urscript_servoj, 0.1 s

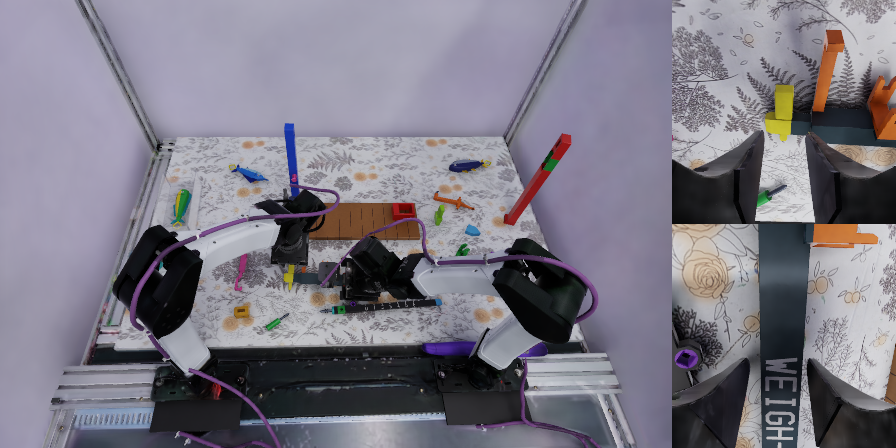R joints 53 90 39 -4 0 -40, 227 -49 26, 37 46 -81, 92 -6 38, 45. L joints -40 95 64 -43 -16 -35, 264 118 71, 39 3 -92, -4 -100 -5, 32. Camera -199 42 899, 57 -4 -82, -3 -100 2
servoj([0.9171, 1.5685, 0.6887, -0.0685, 0.0051, -0.6945]) # right
rq_move(124) # right
servoj([-0.7023, 1.6540, 1.1104, -0.7510, -0.2773, -0.6128]) # left
rq_move(161) # left

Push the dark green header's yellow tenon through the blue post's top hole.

servoj([0.9147, 1.5883, 0.7074, -0.0490, 0.0008, -0.6833]) # right
rq_move(123) # right
rq_move(159) # left
